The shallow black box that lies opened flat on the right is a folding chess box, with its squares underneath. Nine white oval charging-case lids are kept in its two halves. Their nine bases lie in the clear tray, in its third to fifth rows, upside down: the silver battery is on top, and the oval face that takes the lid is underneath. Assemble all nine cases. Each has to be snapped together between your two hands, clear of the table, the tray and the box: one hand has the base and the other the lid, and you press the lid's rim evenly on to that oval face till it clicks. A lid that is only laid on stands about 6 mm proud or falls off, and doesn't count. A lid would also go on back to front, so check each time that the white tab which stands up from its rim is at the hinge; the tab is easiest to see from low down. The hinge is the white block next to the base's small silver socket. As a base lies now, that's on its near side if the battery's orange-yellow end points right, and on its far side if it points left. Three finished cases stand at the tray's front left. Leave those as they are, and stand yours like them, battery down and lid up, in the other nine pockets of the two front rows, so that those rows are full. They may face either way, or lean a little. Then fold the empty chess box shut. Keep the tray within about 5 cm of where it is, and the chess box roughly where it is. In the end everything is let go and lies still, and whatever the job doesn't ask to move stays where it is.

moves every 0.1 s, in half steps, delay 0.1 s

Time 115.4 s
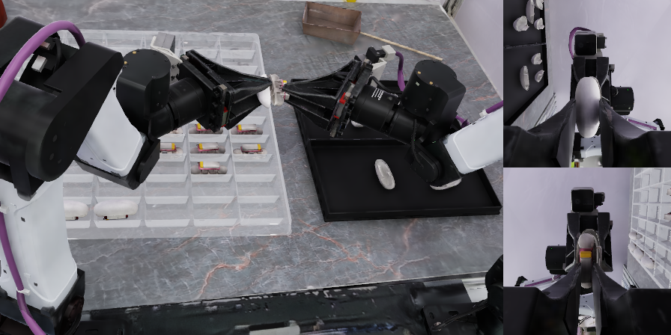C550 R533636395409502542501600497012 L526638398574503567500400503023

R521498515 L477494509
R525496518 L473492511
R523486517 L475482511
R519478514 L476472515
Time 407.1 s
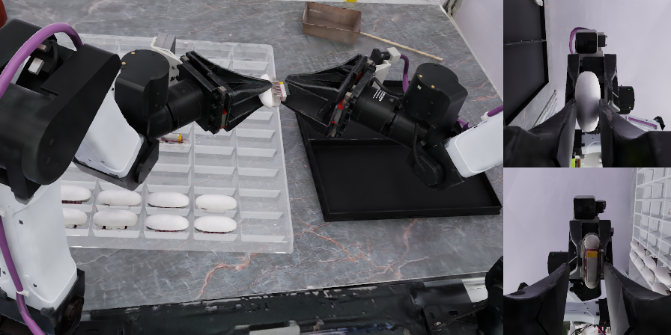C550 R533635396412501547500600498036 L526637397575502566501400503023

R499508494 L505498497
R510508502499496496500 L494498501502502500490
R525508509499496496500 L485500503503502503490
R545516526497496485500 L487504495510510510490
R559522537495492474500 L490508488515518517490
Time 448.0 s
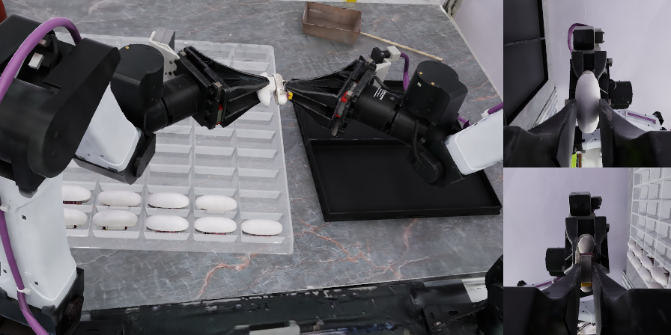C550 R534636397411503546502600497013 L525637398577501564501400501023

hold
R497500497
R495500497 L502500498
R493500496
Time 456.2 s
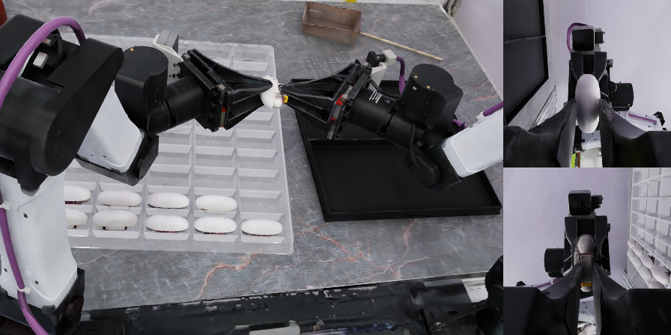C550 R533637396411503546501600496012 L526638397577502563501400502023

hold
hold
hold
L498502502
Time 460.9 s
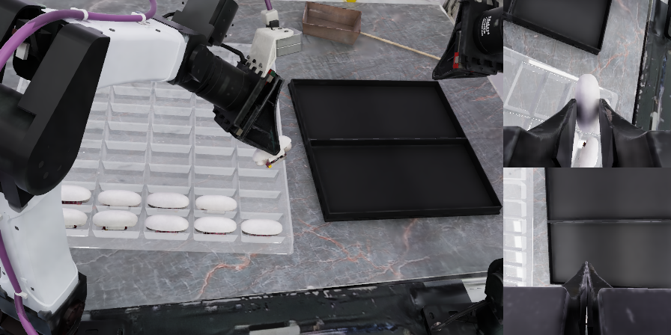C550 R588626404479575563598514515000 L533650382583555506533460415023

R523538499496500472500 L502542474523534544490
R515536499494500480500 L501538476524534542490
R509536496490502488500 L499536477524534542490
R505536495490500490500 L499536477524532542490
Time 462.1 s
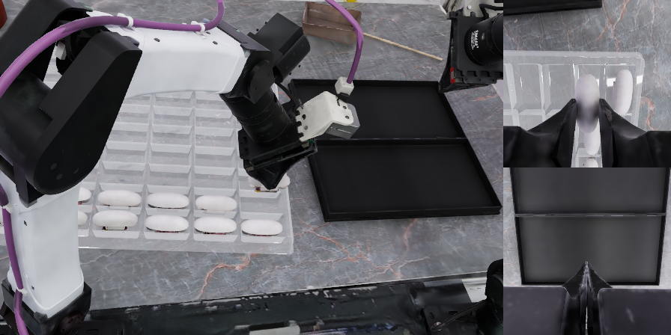C550 R592631403491579561599500515000 L535660375556583503508498400023

L501520494498504508490
L502518492497504505490
L501514494497502505490
L501514494495502505490
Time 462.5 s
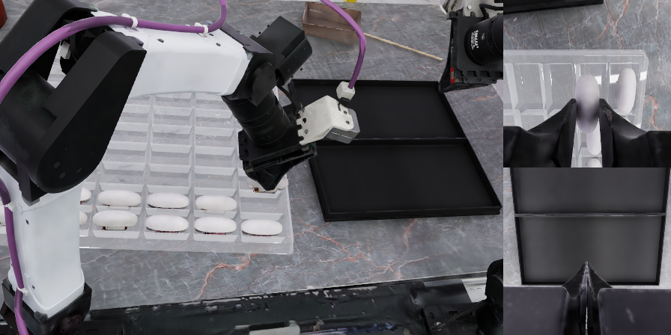C550 R592631403491579561599500515000 L534661375554584503506500400023

L501514494495502505490
L504512493
L503506495
L501498496
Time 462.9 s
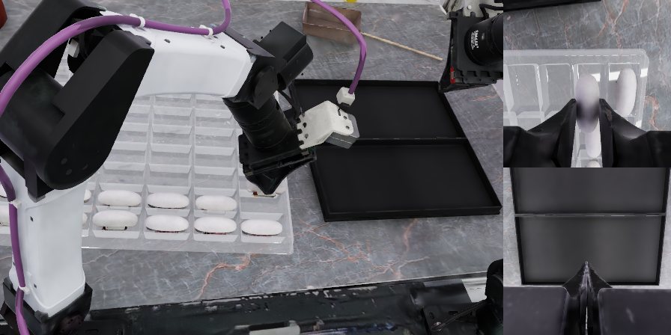C550 R592631403491579561599500515000 L535663374552585501505499400023

L500494500
L500494502
hold
hold
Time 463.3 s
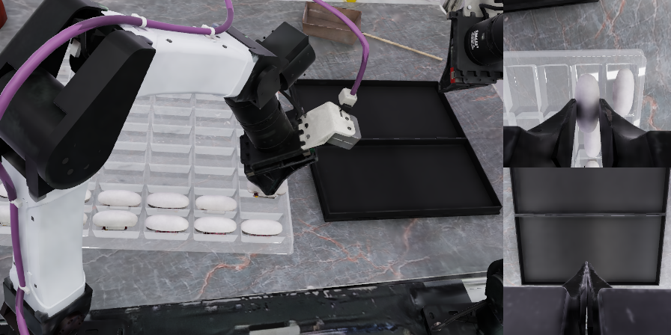C550 R592631403491579561599500515000 L535663374552585501505498400023

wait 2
L498514500
L496526499500498498490
L495536497
L495536497
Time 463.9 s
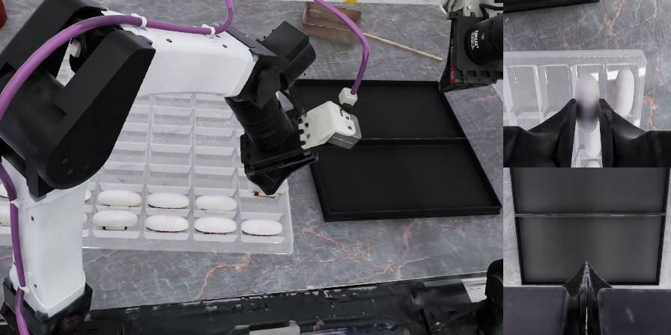C550 R592631403491579561599500515000 L535663374552585501505498400023

L495534497
L498530502
L498534500
L497532497
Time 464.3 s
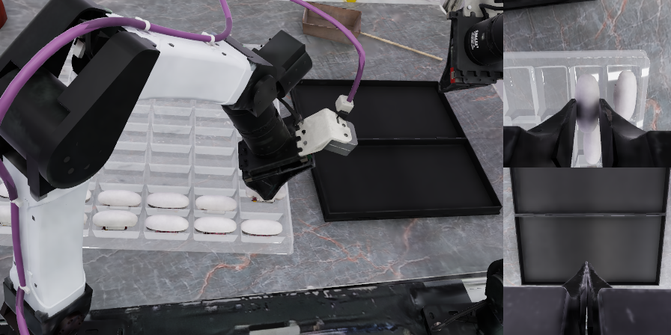C550 R592631403491579561599500515000 L535666374553585501505499400023

L496532499
L498532502
L498530502
L496528499
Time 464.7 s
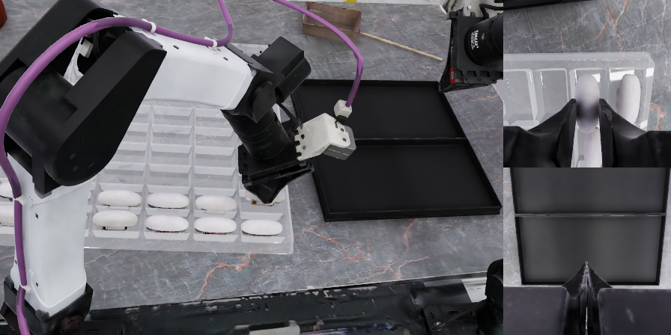C550 R592631403491579561599500515000 L535669374553585501505499400023

L495522497
L495516497
L493516496
L493516496
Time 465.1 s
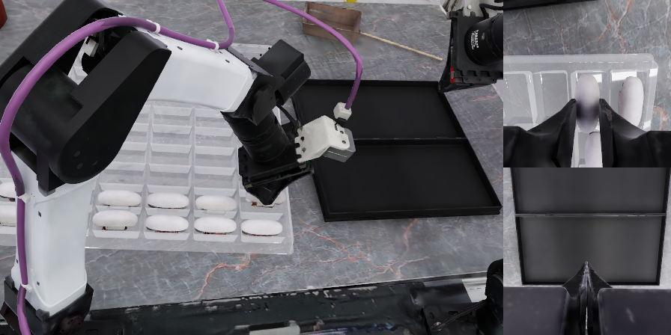C550 R592631403490579561599500515000 L535670374553585502505499400023

L493514494
L498506498
hold
hold
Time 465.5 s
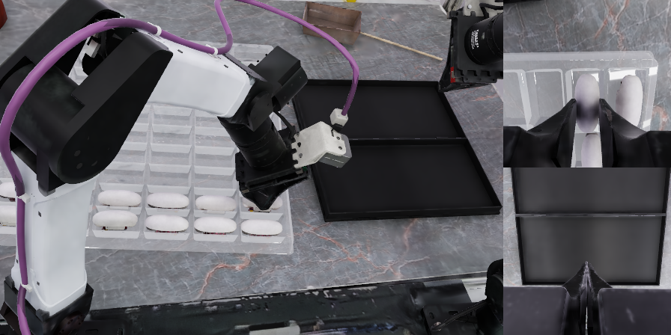C550 R592631403490579561599500515000 L535672373552585501505498400023

hold
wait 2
L500504498
L500510498
L500510498500498500514
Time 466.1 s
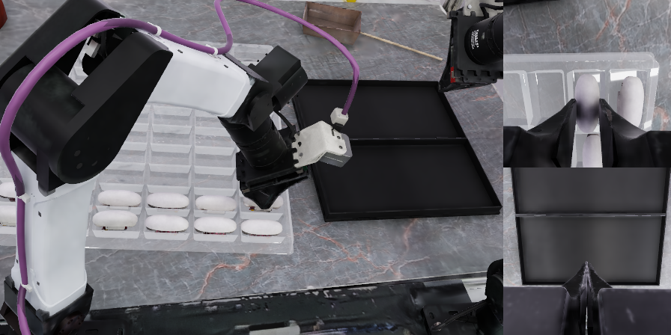C550 R592631403490579561599500515000 L535672374553585502505499400023

L498508498500498500508
L500504498500498500508
hold
hold
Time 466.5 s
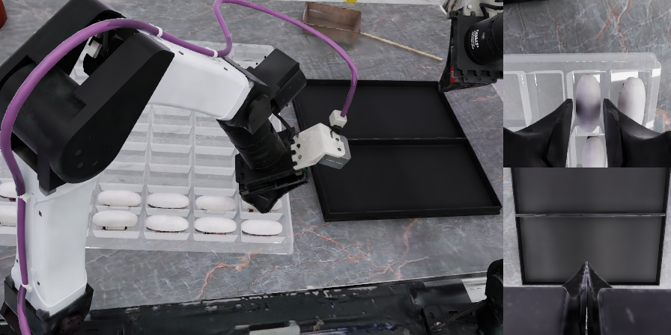C550 R592631403490579561599500515000 L535673374553585502505499400031

hold
hold
L500492502
L500482502
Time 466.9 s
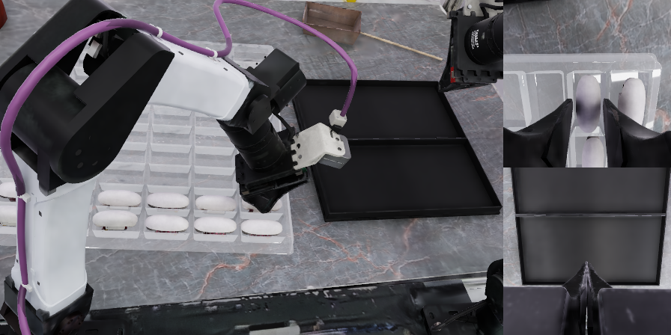C550 R592631403490579561599500515000 L535673374553585502505499400031

L500460502
L500442502
L505434503500500498500
L513434505503500495500
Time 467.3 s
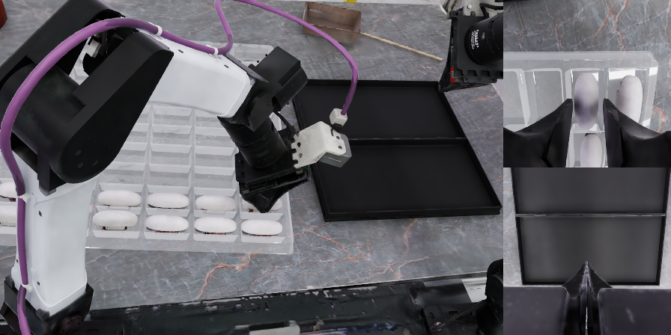C550 R592631403490579561599500515000 L534672373552586501506497400031

L540444503504498480500
L565452502507496469500
L593460504507494457507
L612466502509496447507
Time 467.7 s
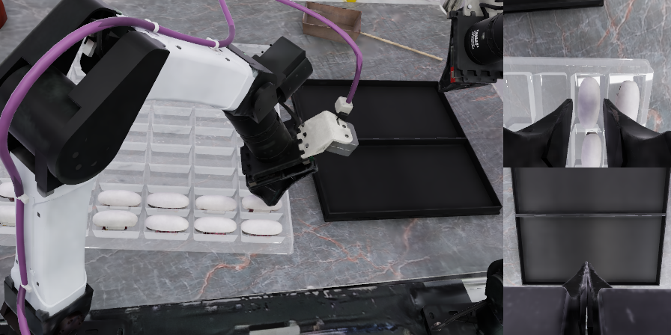C550 R592631403490579561599500515000 L536668374554584502508497400031

L594470500508496455506
L599472505510496453500
L603474508510496453500
L592482508509498457500
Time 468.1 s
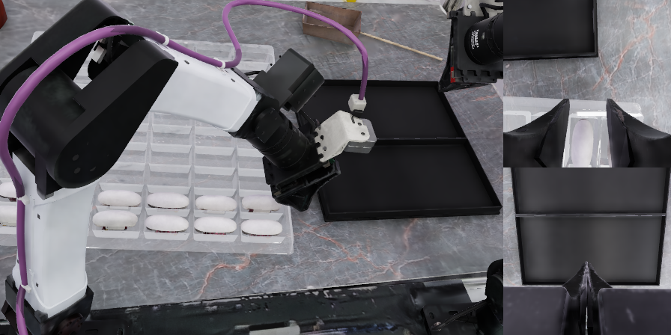C550 R592631403490579561599500515000 L549667374570571507512498401037

L587486505507498460500
L576484506506498462500
L572478505508498465500
L565478504507500469500
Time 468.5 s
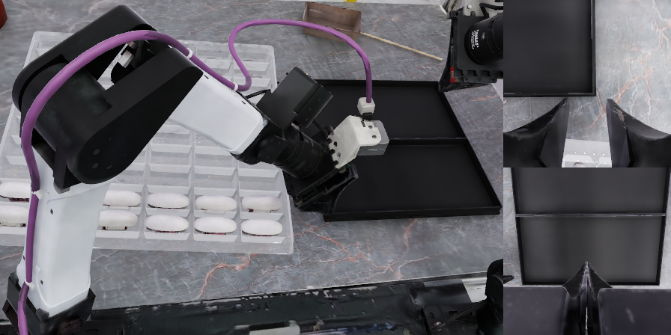C550 R592631403490579561599500515000 L559669374579560510515498401037

L557478502506500473500
L545478502507500479500
L539482500506500481500
L535484497506502483500
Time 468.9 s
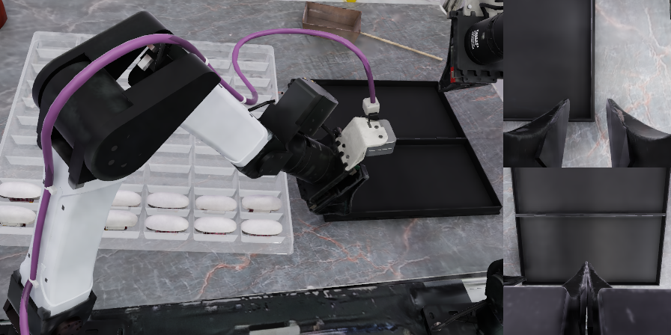C550 R592631403490579561599500515000 L565668375585552513516497401037

L535488499505502485500
L533490499505502485500
L533488497505500485500
L529486496505502487500
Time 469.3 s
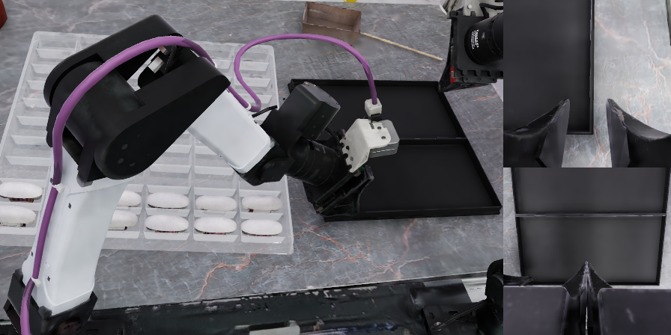C550 R592631403490579561599500515000 L567669375587548513517497401037

L523486497504502491500
L516486499506502493500
L514486501505502495500
L514486501505502495500
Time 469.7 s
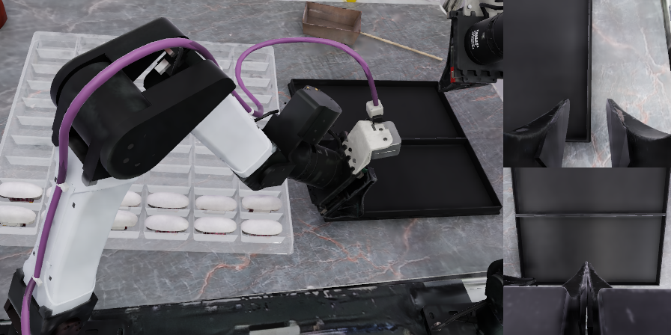C550 R592631403490579561599500515000 L569668375588545513517497401037

L512488501505502495500
L512488501505502495500
L510490500
L508494502
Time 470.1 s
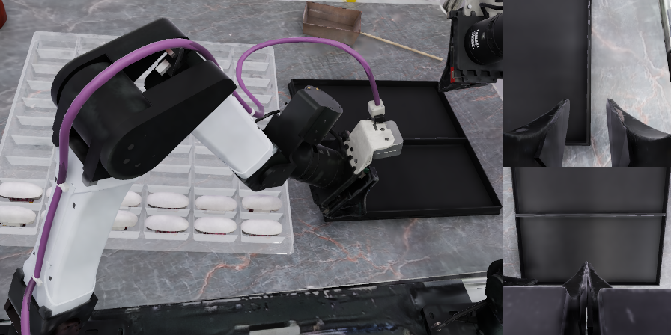C550 R592631403490579561599500515000 L570668375589544514516498401037

L503496503
L502498502
L502496502
L502496502
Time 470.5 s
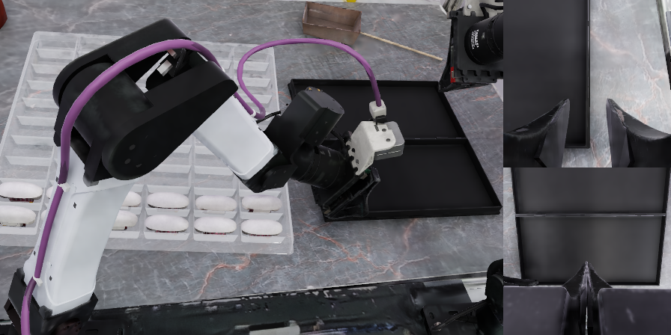C550 R592631403490579561599500515000 L571667375589543513516498401037

L502496502
L502496502
L502496502
L502496502
L502496502
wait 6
L500522500
L500542500
L500554500
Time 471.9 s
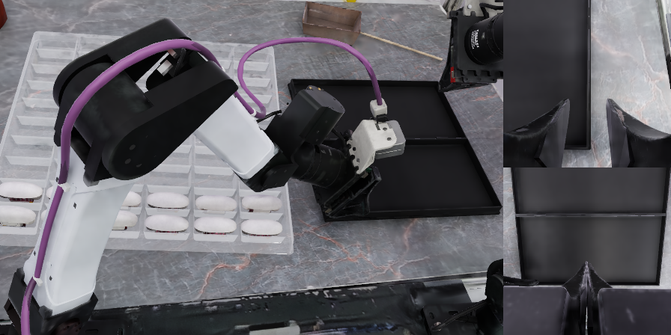C550 R592631403490579561599500515000 L571667375590542514516499401037

L498558498
L497548497
L497538497
L495530497
